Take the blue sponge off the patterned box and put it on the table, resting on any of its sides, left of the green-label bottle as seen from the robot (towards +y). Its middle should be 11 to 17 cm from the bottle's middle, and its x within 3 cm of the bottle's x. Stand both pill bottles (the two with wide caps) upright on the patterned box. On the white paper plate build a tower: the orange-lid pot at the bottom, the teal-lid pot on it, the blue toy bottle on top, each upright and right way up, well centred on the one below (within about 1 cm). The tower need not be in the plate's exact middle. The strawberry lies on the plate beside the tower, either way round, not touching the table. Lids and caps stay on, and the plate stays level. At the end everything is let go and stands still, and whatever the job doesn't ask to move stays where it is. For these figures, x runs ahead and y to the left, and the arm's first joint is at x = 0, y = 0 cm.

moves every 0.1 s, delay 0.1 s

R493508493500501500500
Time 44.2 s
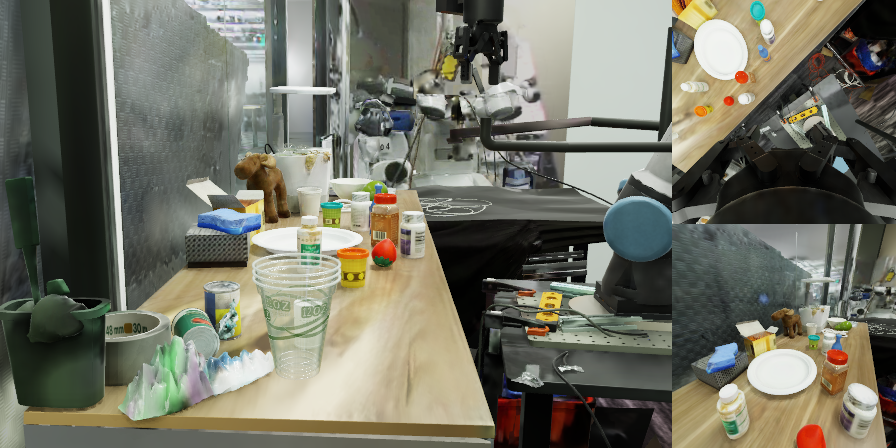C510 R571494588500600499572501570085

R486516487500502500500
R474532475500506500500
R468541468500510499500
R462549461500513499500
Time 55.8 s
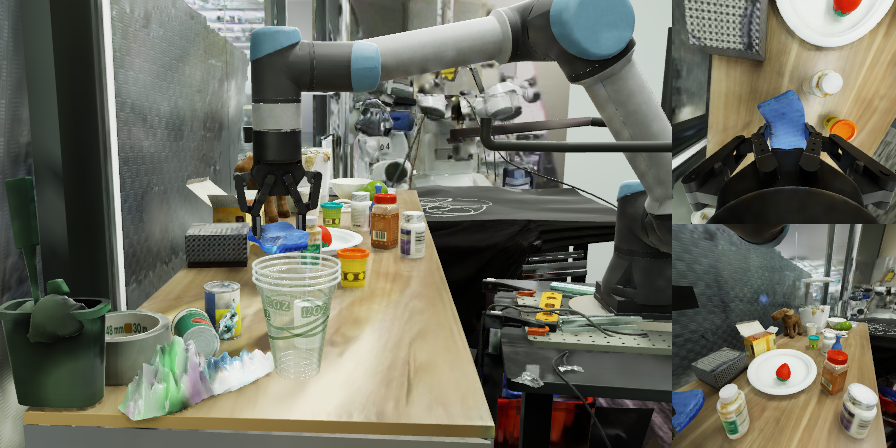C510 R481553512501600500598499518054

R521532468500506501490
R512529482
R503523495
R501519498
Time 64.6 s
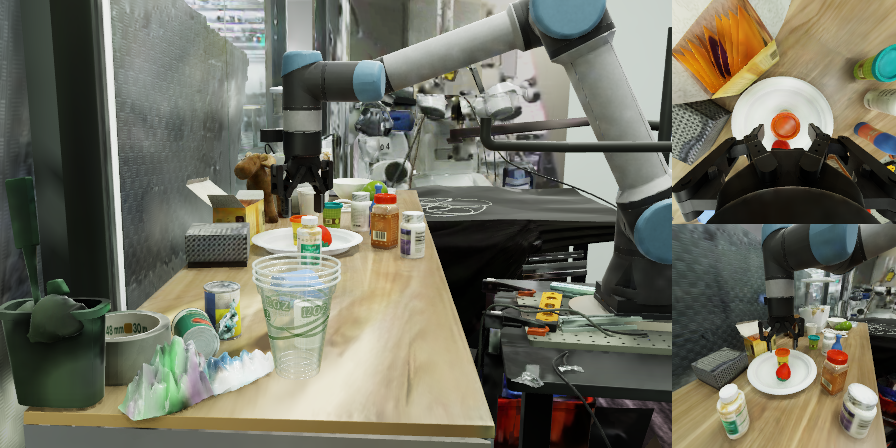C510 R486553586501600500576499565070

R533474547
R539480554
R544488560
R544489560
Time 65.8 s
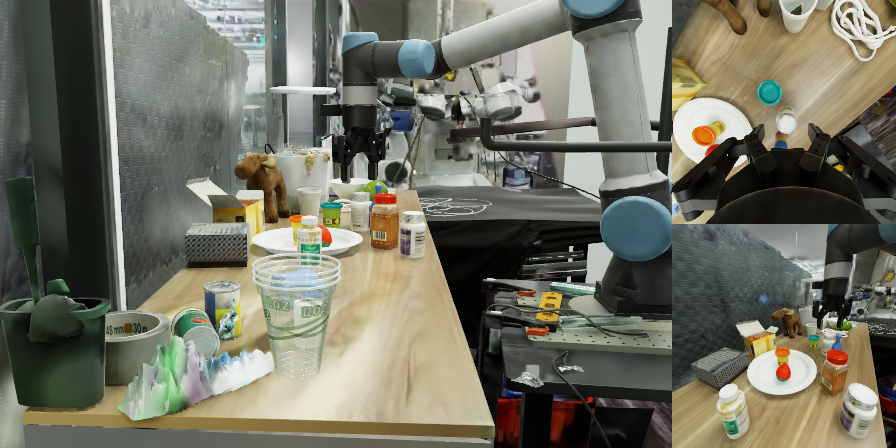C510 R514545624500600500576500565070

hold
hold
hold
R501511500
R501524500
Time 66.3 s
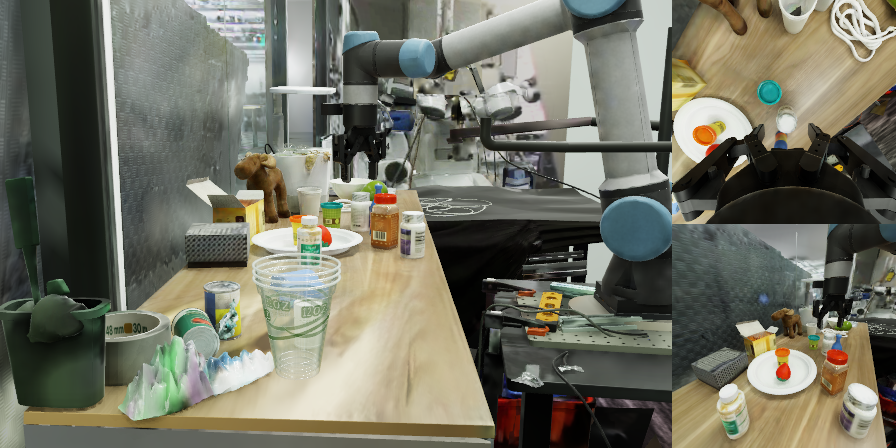C510 R514545624500600500576500565070

R501535499
R501538499
R501531499
R501524500
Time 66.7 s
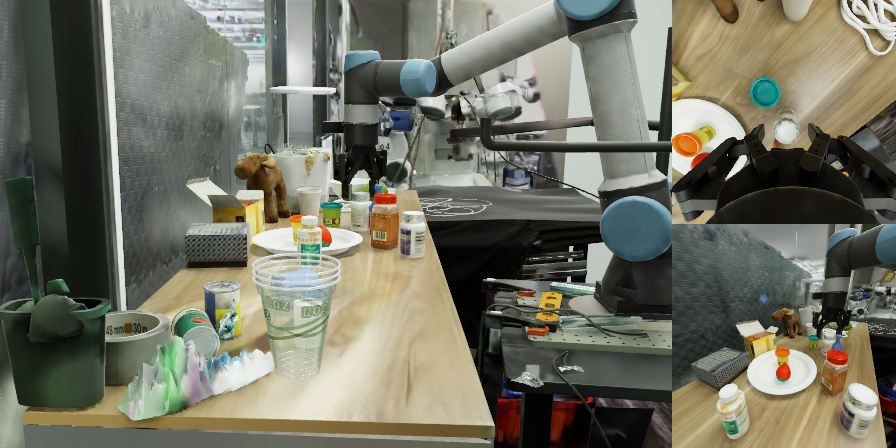C510 R515555623500600500576500565070

R500515500
R500512500
R500503500499500500460
R500498500499500500460
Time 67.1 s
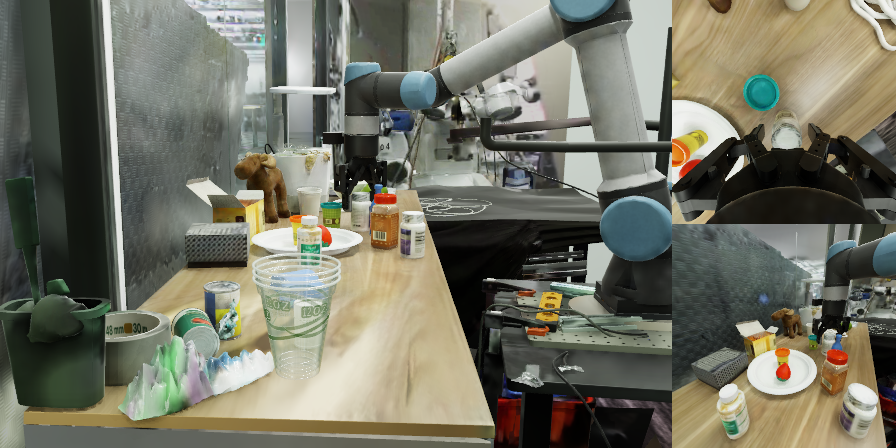C510 R515560623500600500576500565070

R500497500500500500460
R499499500500500500460
R499500500500500500460
R499500500500500500460
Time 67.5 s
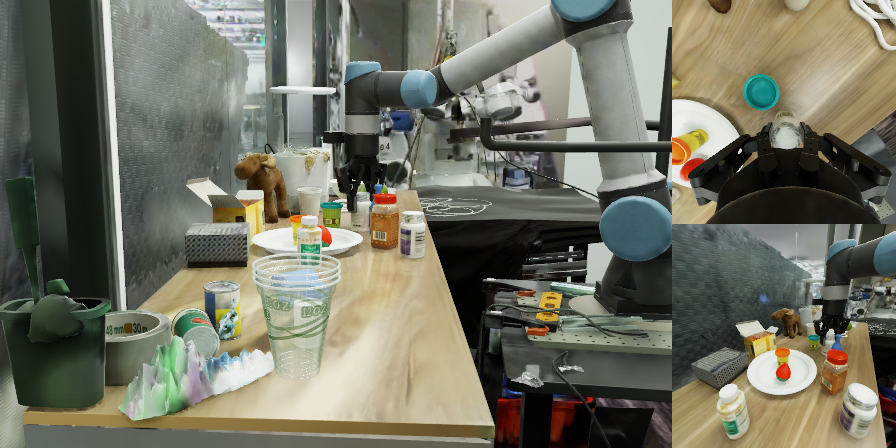C510 R515560623500600500576500565043

R499500500500500500460
hold
R499487500
R499474500
R496456497
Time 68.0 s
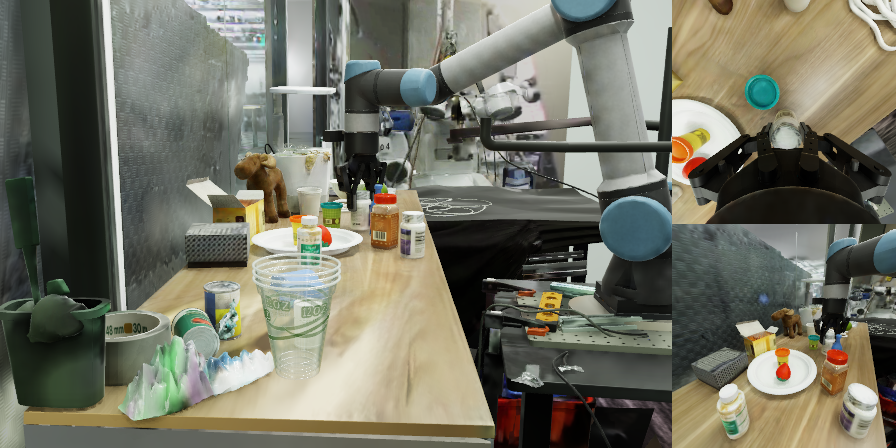C510 R515556623500600500576500565043

R493448493
R477449477
R464456464
R452466452
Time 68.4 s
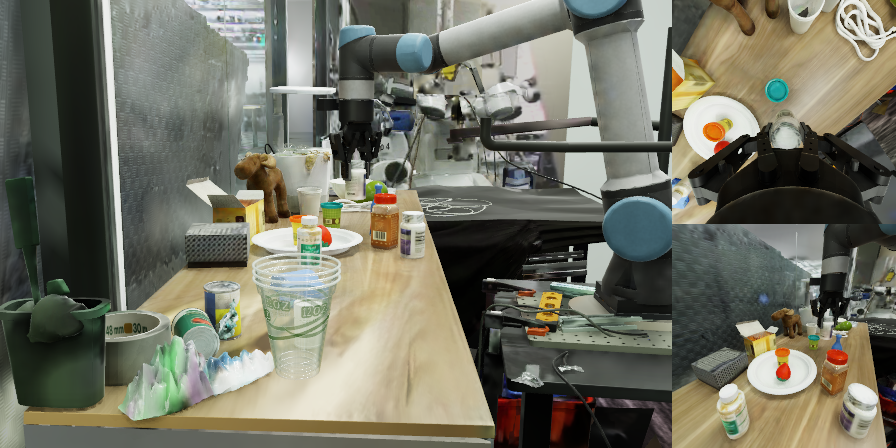C510 R510540619500600500576500565043

R450473449
R447480447
R447484446
R446488446
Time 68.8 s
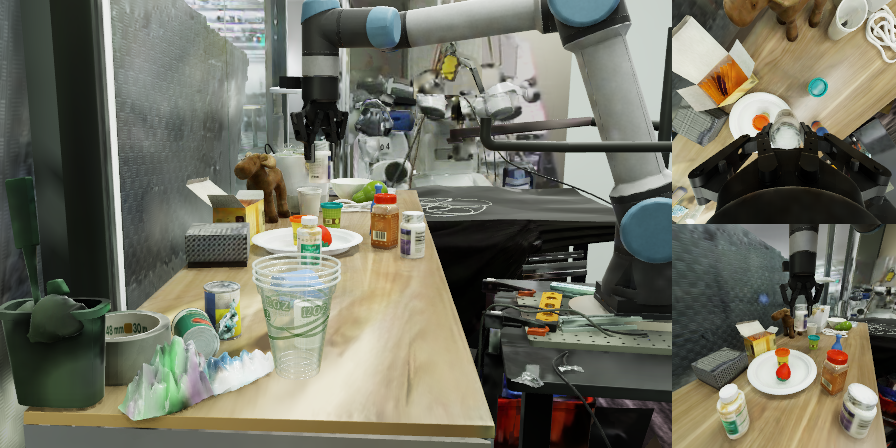C510 R490529601499600500576501565043

R446490446
R445494446
R445497445
R446505445
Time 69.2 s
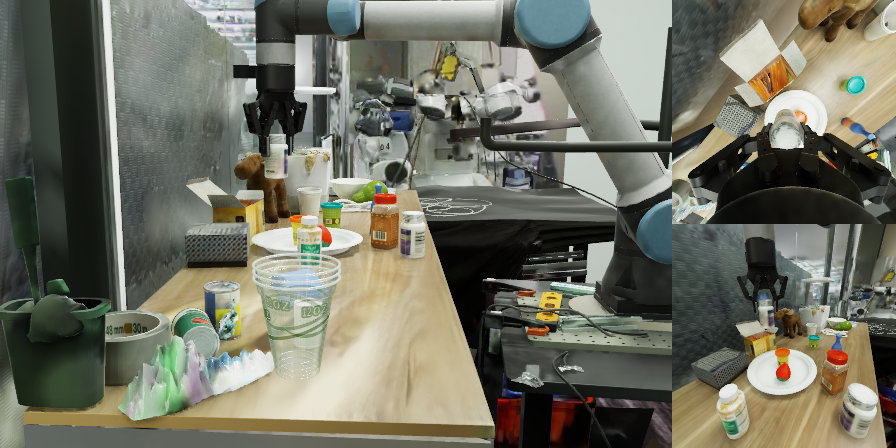C510 R470525581499600500576501565043

R447511446
R456525456
R465535465
R481539481
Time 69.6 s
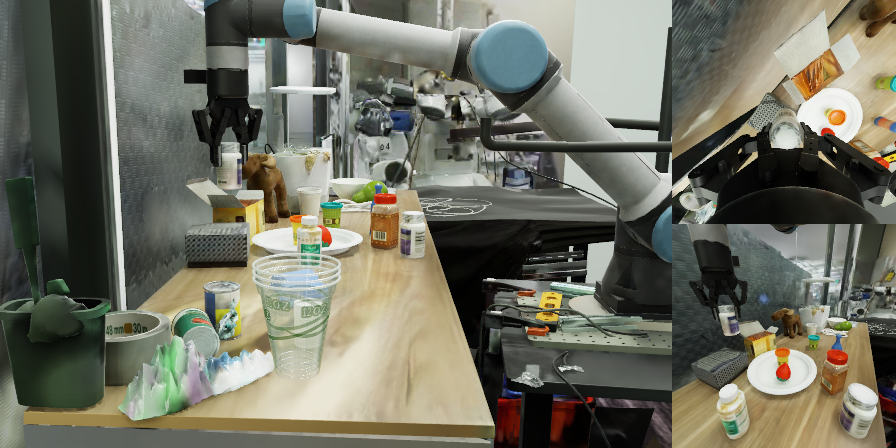C510 R450532562500600500576501565043

R490536490
R498527498
R499518498
R500511499
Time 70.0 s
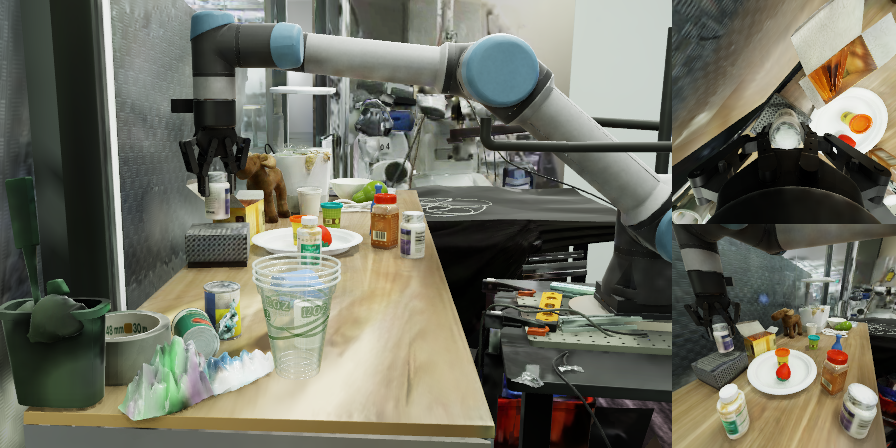C510 R447543560500600500576500565043

R500507499
R500502500
hold
R501498499
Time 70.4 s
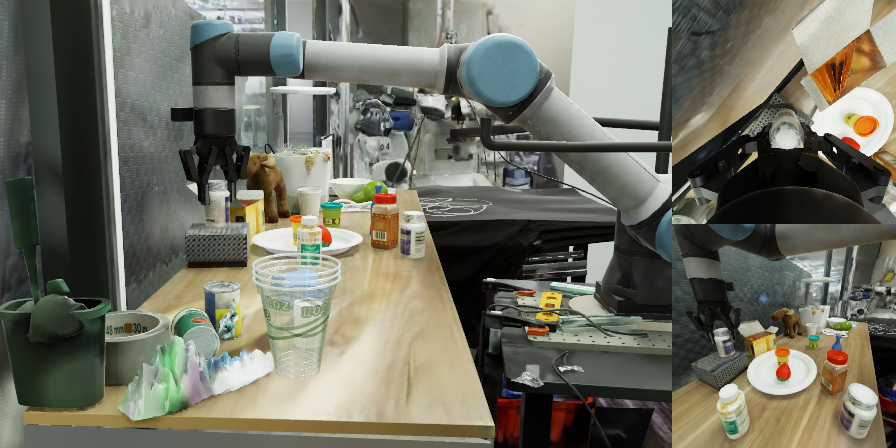C510 R447545560500600500576500565043

R501498499
R500497500
R500498500
hold
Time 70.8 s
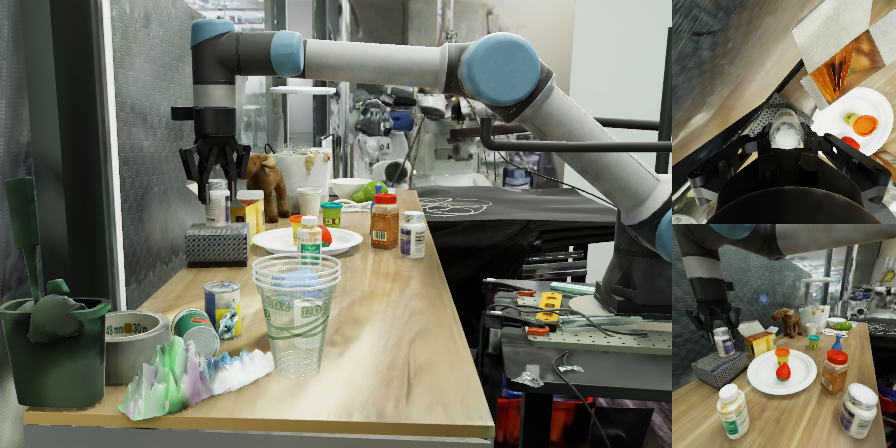C510 R447544560500600500576500565043

hold
hold
hold
R500499500500500500521
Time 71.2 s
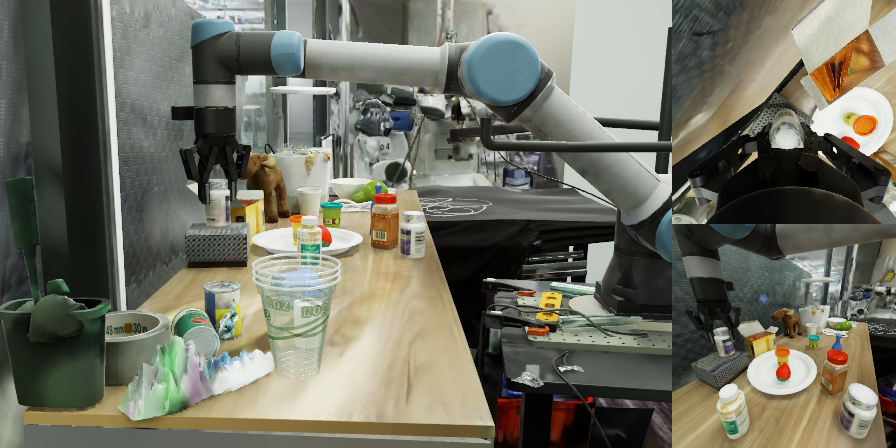C510 R447544560500600500576500565043

R500499500500500500521
R500488500500500500521
R500476500500500500517
R504466499
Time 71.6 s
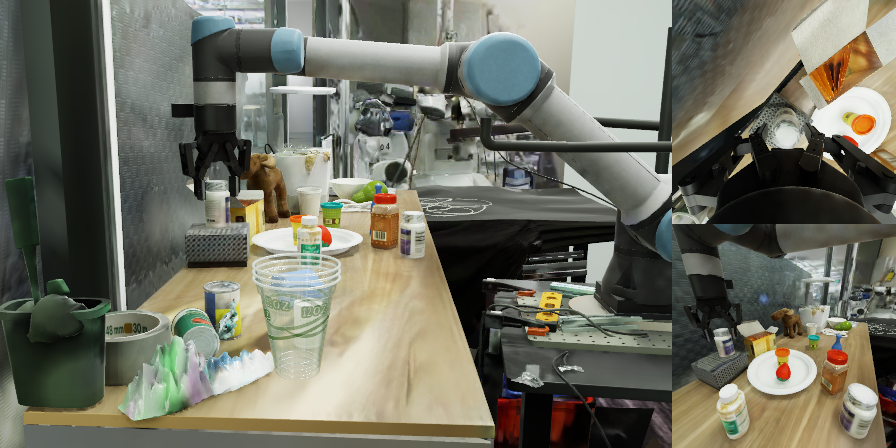C510 R447541560500600500576500565062

R508467498
R529477493
R546485489
R565495487
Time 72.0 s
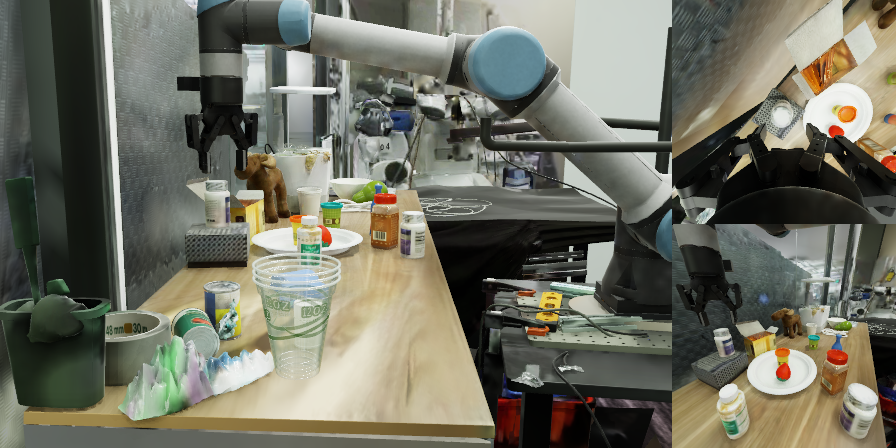C510 R454531558500600500576500565064

R568500489
R572506493
R571508496
R571511500500500500506
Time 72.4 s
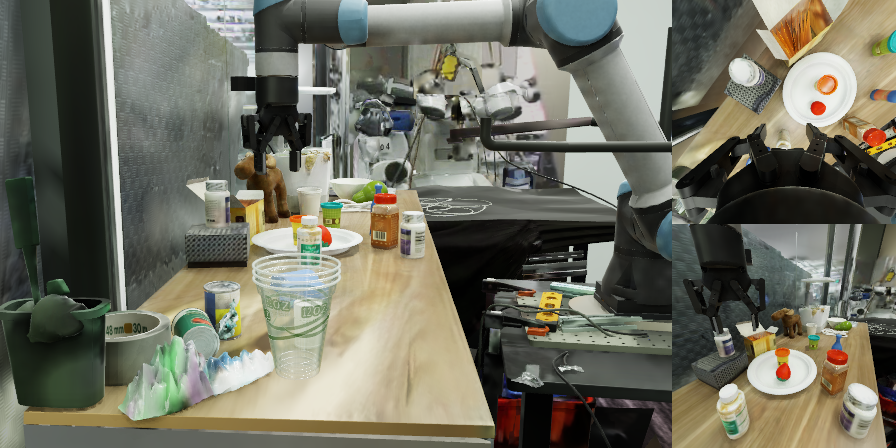C510 R479532554500600500576500565064

R571512502500500500506
R570514506500500500506
R570515510
R568516514
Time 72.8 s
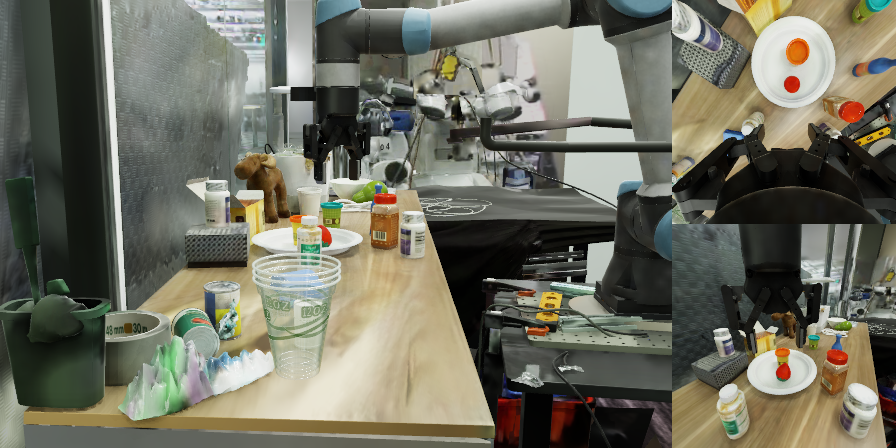C510 R509537555500600500576500565070

R567516517
R557514517
R548513516
R532509512
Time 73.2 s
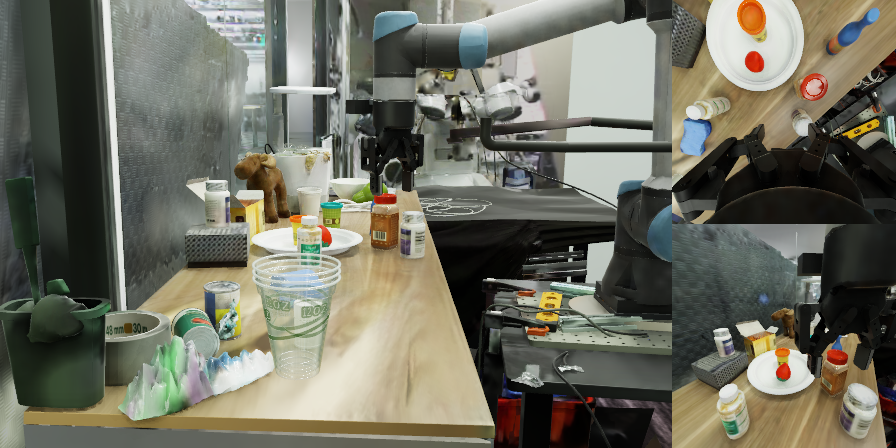C510 R531542560500600500576500565070

R523507509
R510504505
R505502503
R500501501
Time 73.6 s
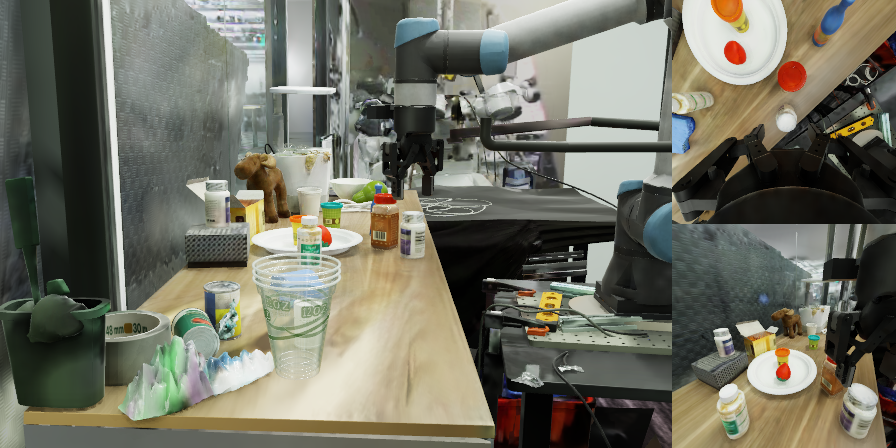C510 R536544562500600500576500565070

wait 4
R500513500
R501525500
R501535500
R501537500
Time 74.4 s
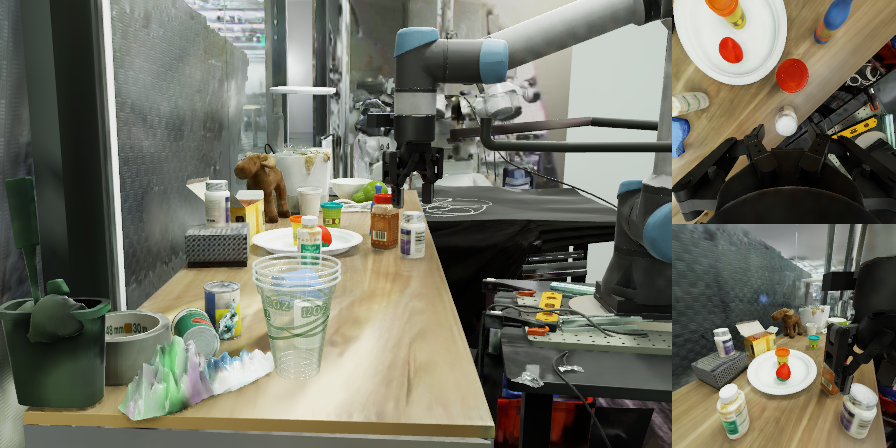C510 R537551562500600500576500565070

R500530500
R500523500
R500513500
R501511500
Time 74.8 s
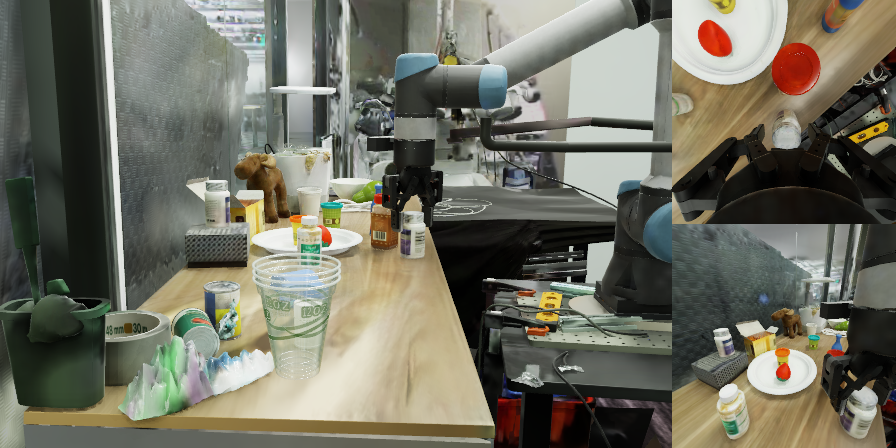C510 R537560562500600500576500565070

R501502500500500500460
R500496500500500500460
R500494500500500500460
R500497500500500500460
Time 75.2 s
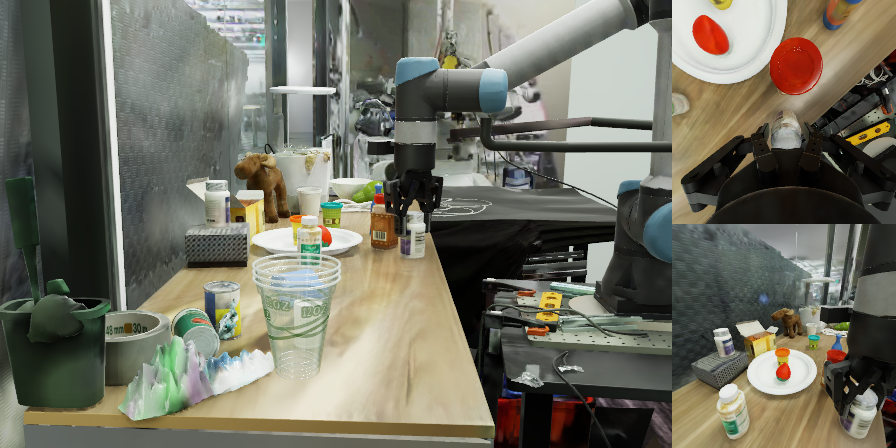C510 R537560562500600500576500565049

R500499500500500500460
R500499500500500500460
R499488500500500500460
R498476499
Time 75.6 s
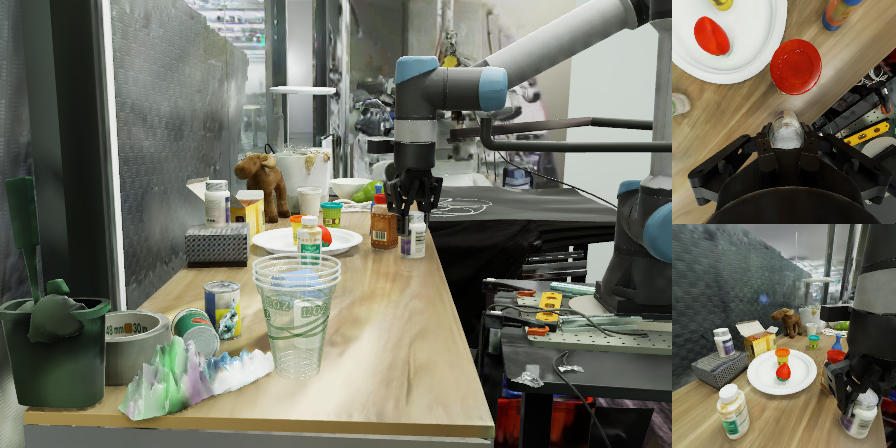C510 R537559562500600500576500565043

R481465496
R466462493
R447465489
R440470487
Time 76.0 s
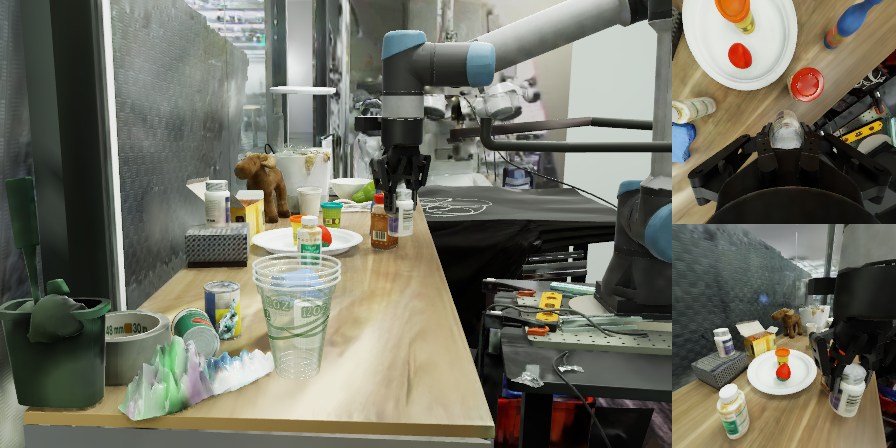C510 R528547561500600500576500565043

R433477485
R432479485
R432484485
R431486485
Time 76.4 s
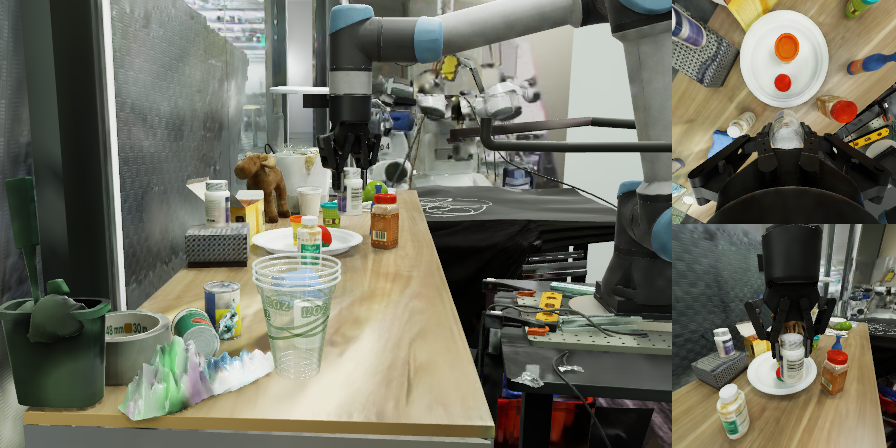C510 R504538557500600500576500565043

R431490484
R430492484
R430497484
R430500485
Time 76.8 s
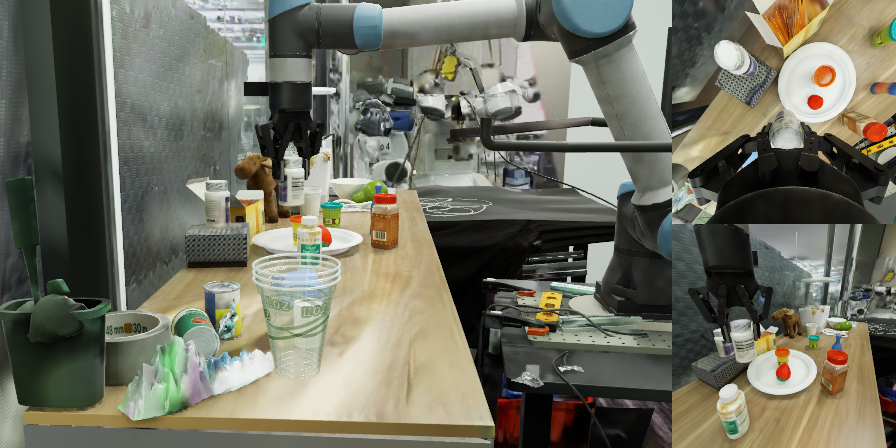C510 R475533552500600500576501565043

R439509486
R447516488
R469523492
R484526495
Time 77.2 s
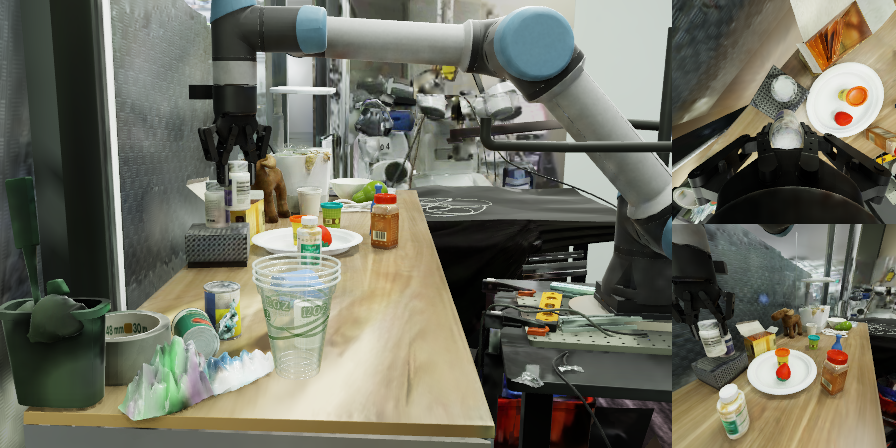C510 R455537548500600500576500565043

R498522498
R498517498
R500512498
R500508498
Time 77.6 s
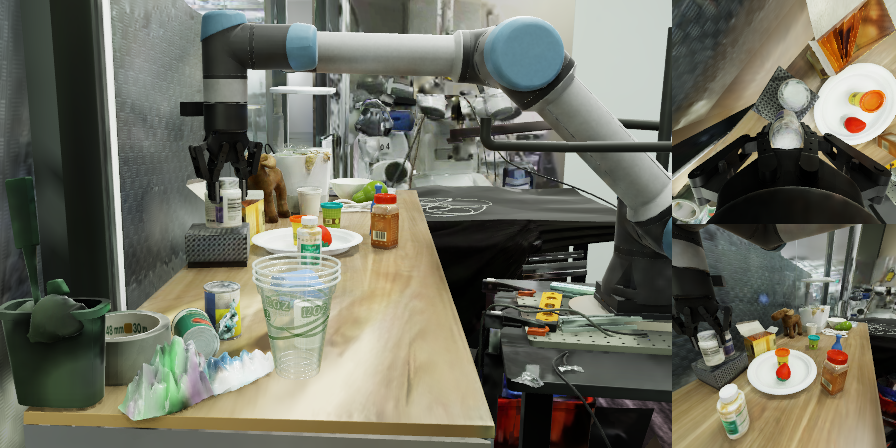C510 R454542548500600500576500565043

R500506499
R500503499
R500502499
R500502499
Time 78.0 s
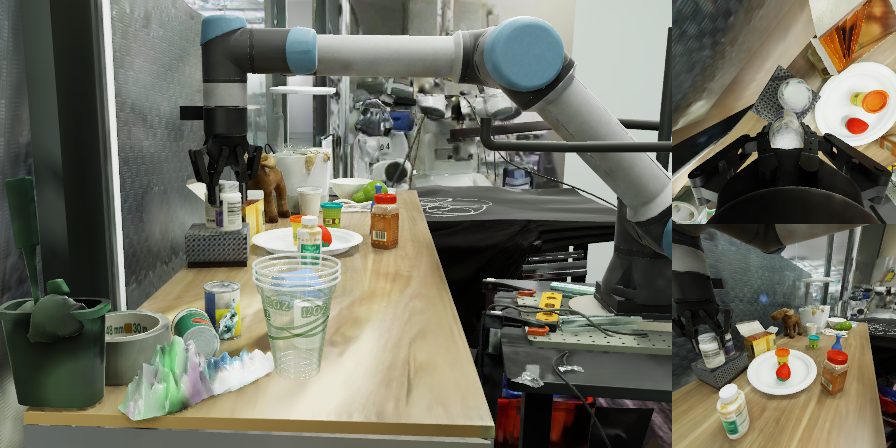C510 R454544548500600500576500565043

R500502499
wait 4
R500501500500500500521
R500500500500500500521
R500487500500500500521
R500474500500500500516
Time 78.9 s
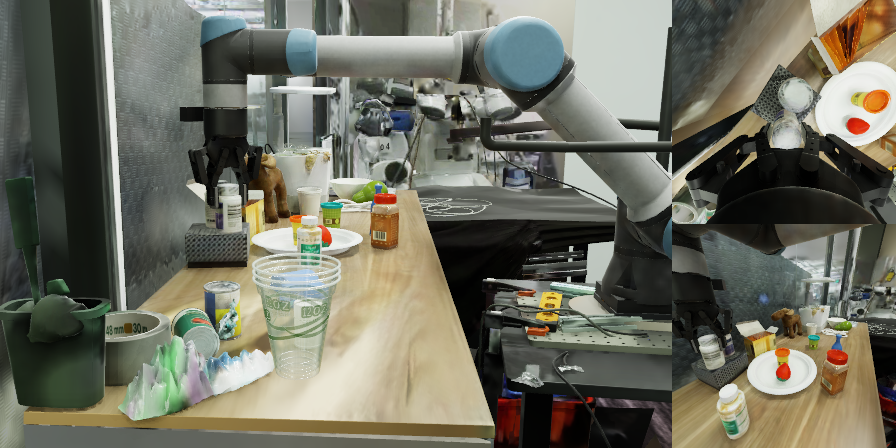C510 R454543548500600500576500565060

R503460505
R506456511
R515465531
R523475547
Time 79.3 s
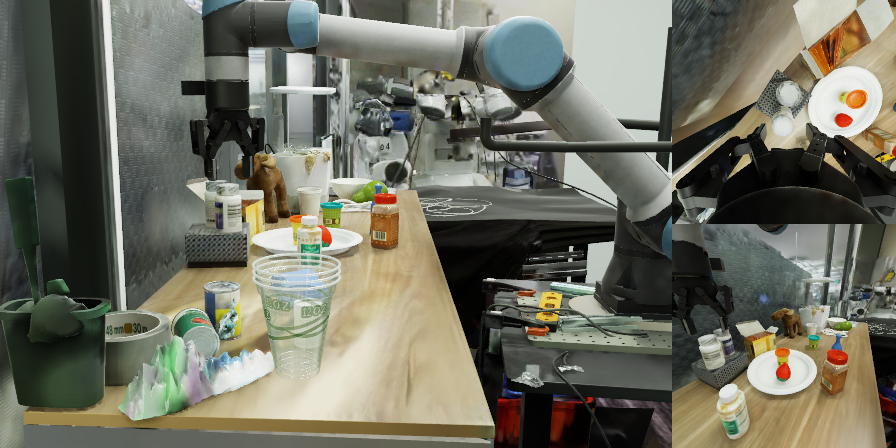C510 R456530551501600500576500565064

R531491561
R533499564
R534509566500500501512
R533512566500500501512
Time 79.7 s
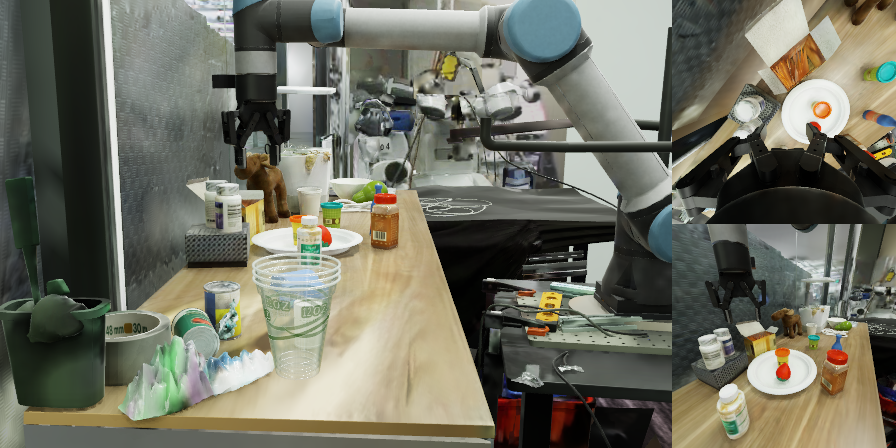C510 R467531571501600500576500565064

R533516565500500501512
R533517565
R533518564
R532519564
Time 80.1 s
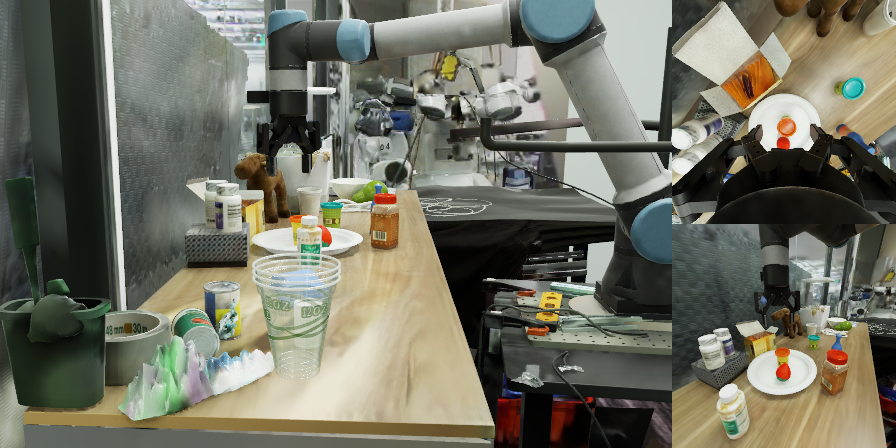C510 R481539597501600500576500565076

R532520563
R532521563
R528518554
R524515546
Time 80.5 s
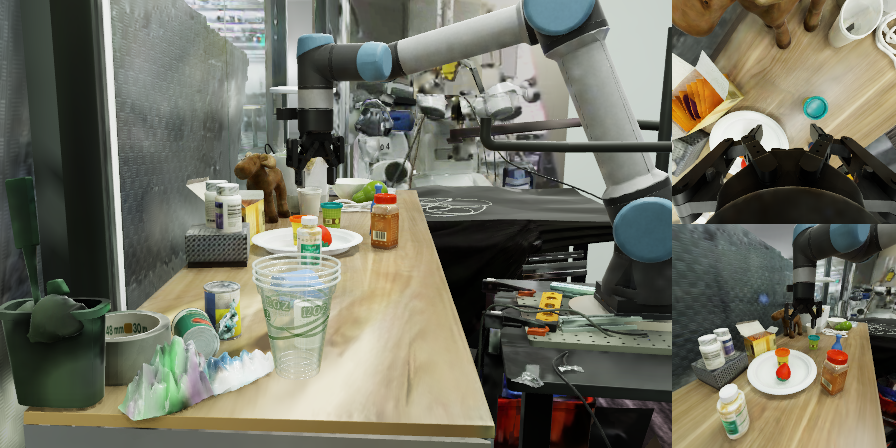C510 R493549620500600499576500565076

R516509532
R512506524
R505500511
R503498505
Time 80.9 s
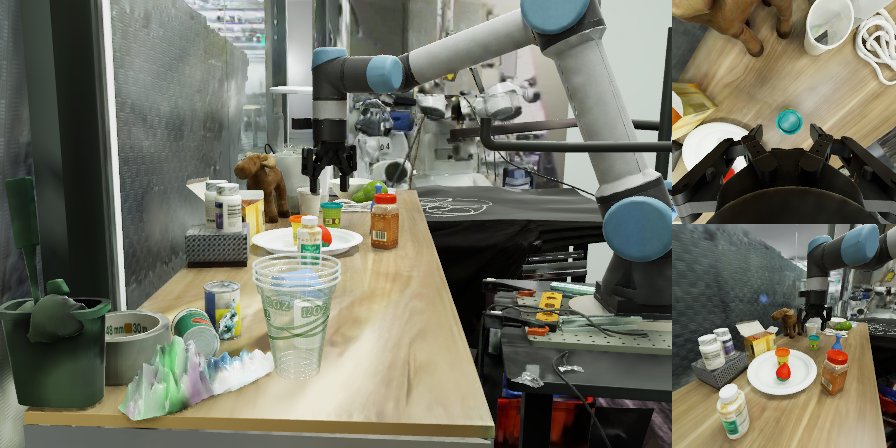C510 R498552628500600499576500565076

R500495501
R500496501
R500495501
R500496501
R500497501
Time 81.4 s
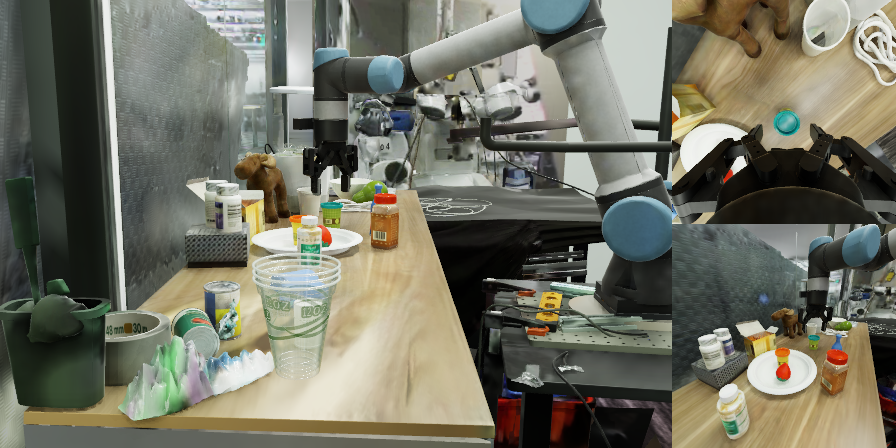C510 R498552629500600500576500565076

hold
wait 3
R501510500
R501521500
R501526500
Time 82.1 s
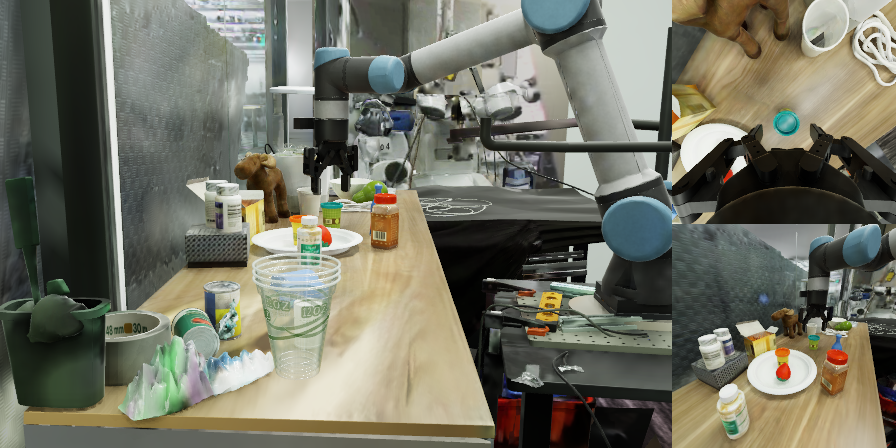C510 R499553629500600500576500565076

R501524500
R501518500
R501515499
R501507499500500499460
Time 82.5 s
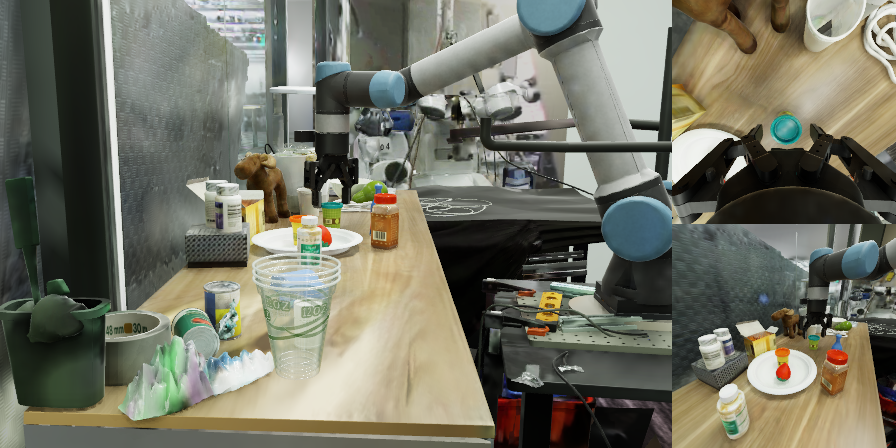C510 R499560629499600500576501565076

R501501499500500499460
R500500500500500499460
R500501499500500500460
R500502499500500500460
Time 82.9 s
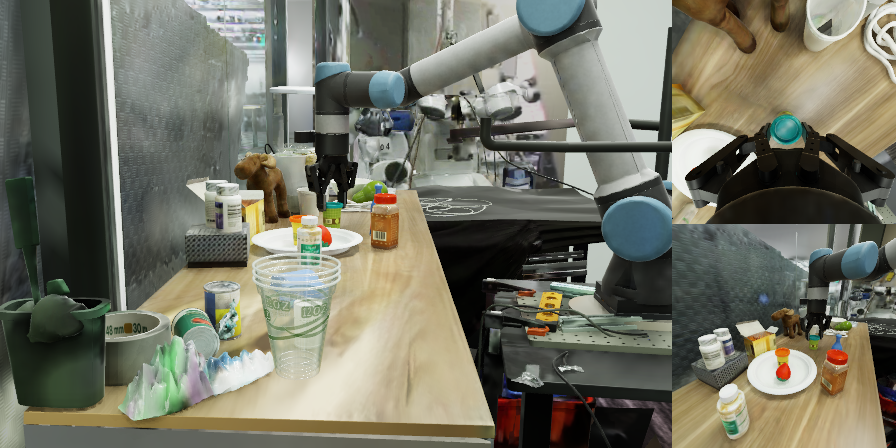C510 R499560629500600500576500565048

R500503499500500499460
R500503499500500499460
R500503499
R500502499
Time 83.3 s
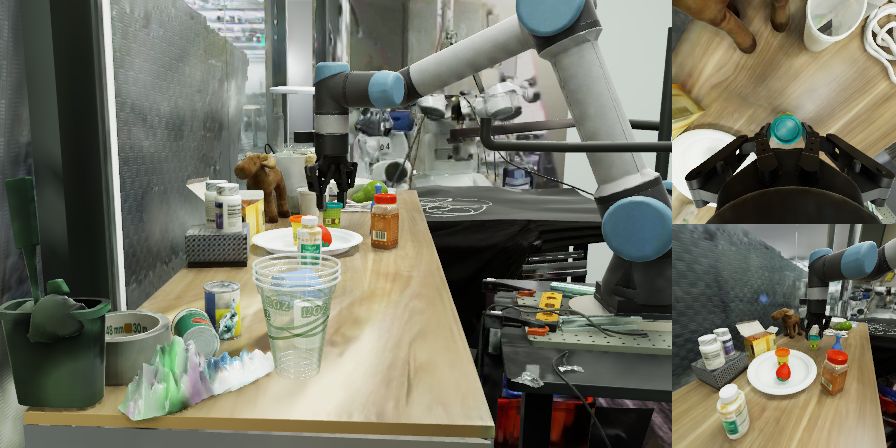C510 R499560629500600500576500565048

R501502499
R500491498
R500480496
R494469479
R489466463
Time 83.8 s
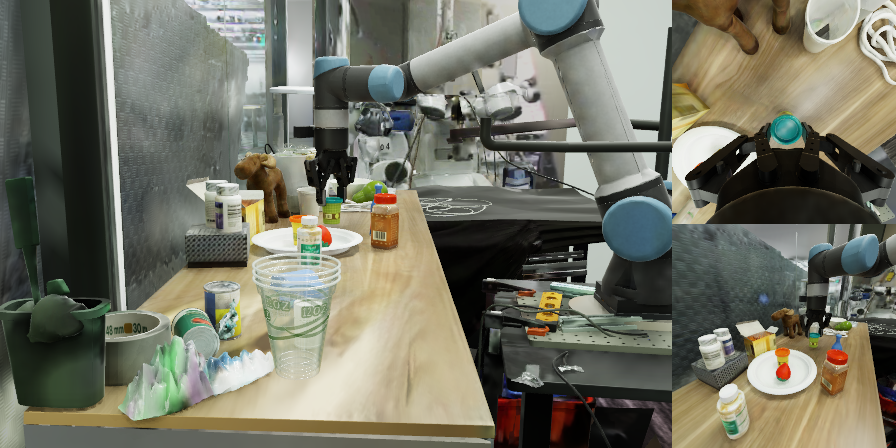C510 R498554627500600500576500565048

R484465446
R482466440
R481470434
R480473433
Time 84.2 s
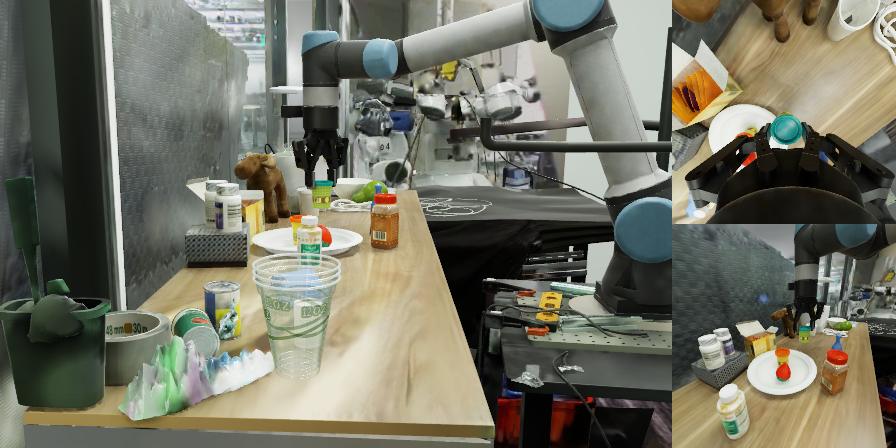C510 R492544609500600500576500565048

R482485440
R484493447
R490509467
R495518482
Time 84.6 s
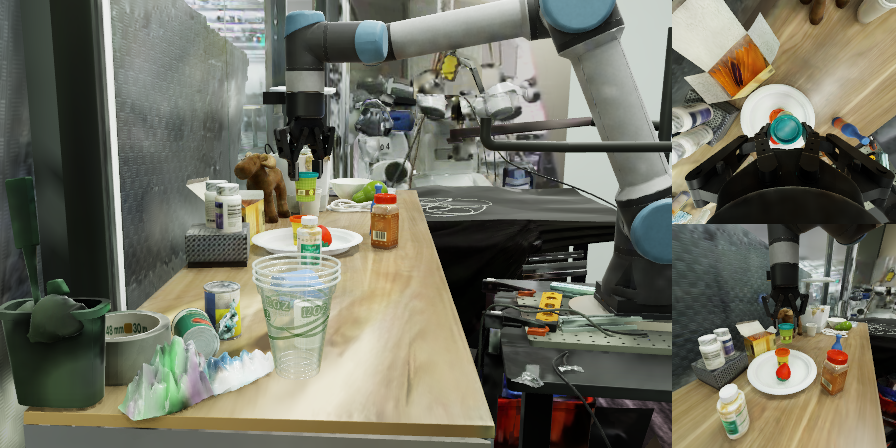C510 R485538586500600500576500565048

R498520495
R499516497
R500511499
R500510500
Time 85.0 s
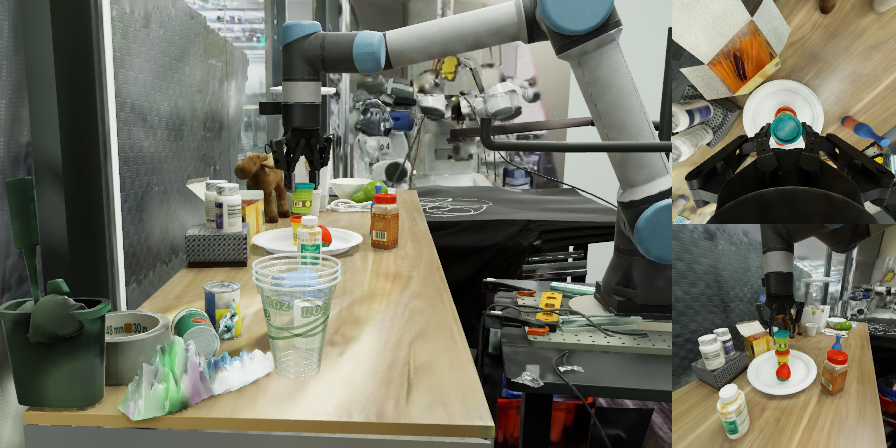C510 R485543585500600500576500565048

R500506500
R500504500
R500503500
R500503500
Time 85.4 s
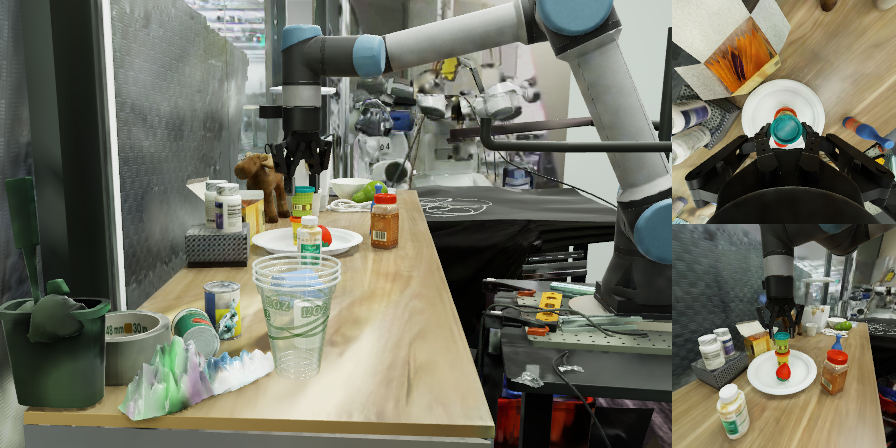C510 R485545585500600500576500565048

R500502500
hold
hold
hold
R500500500500500500522
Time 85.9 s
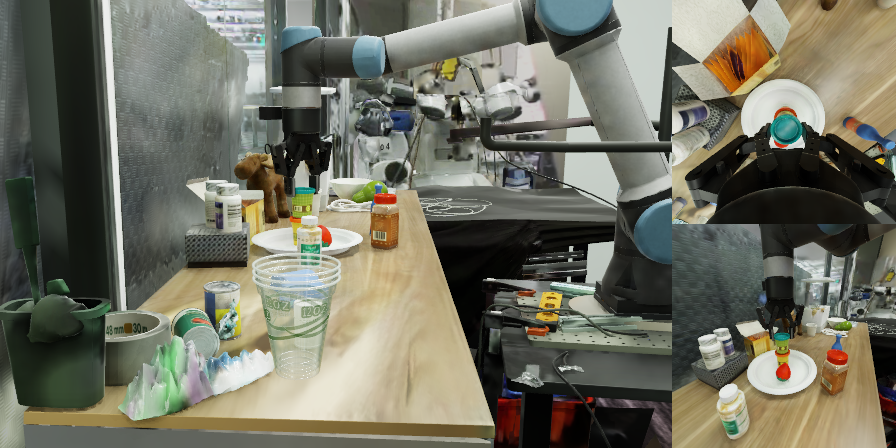C510 R485545585500600500576500565048

R500500500500500500522
R500500500500500500522
R500500500500500500518
R501490500500500500506
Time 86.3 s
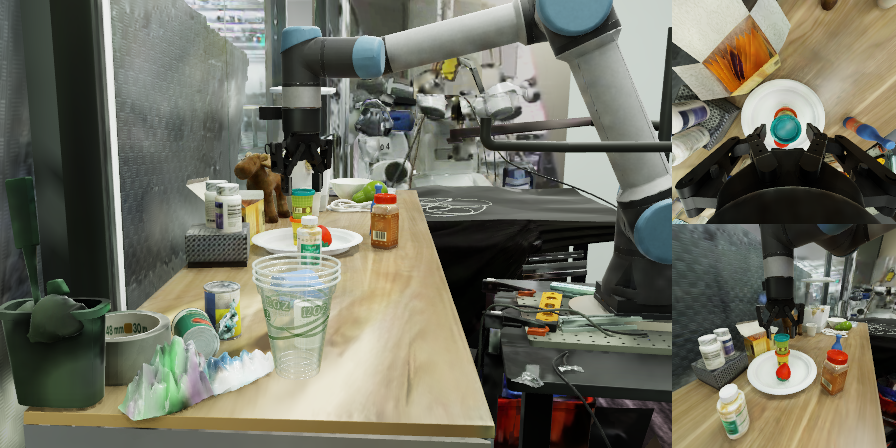C510 R485545585500600500576500565067

R502480501
R516477510
R528480518
R545485529
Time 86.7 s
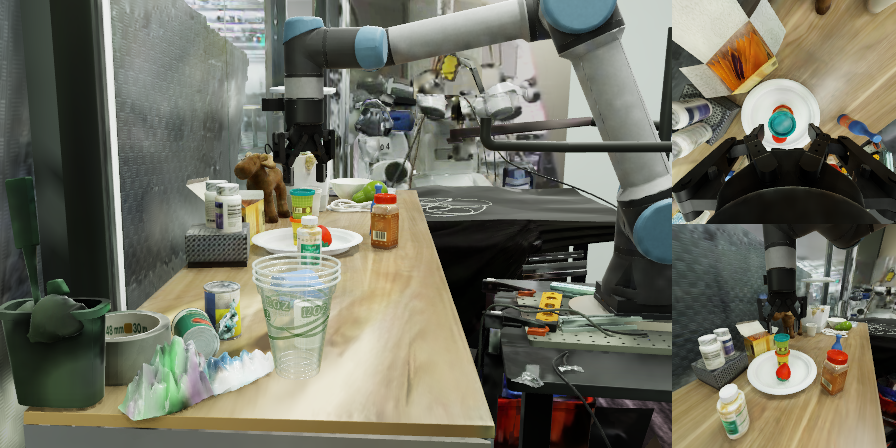C510 R490540588501600500576499565070

R552488534
R557492538500500501490
R556493537500500501490
R548495531500500501490
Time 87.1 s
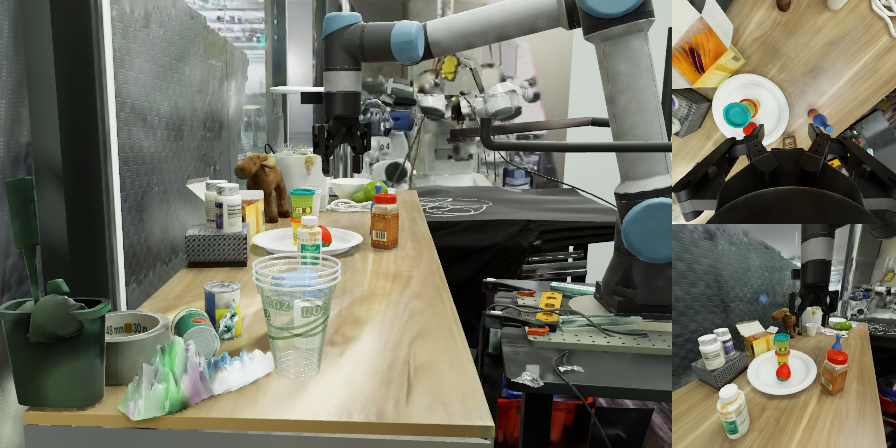C510 R507538599501600500576499565066

R540496526
R527497518
R520497513
R509497506
